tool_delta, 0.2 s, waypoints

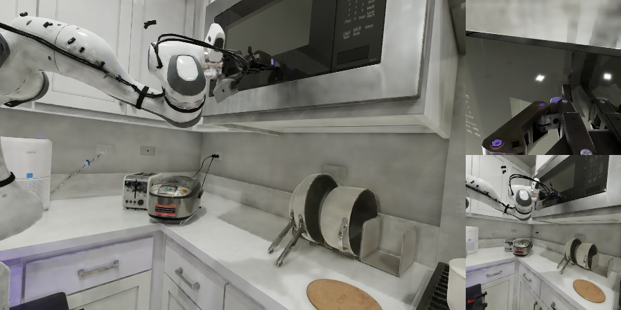R 102 -252 670, 94 -14 32, -32 0 95, 12. Camera 389, 0 3 100, 100 -8 0

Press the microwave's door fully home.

R503502449498500500540
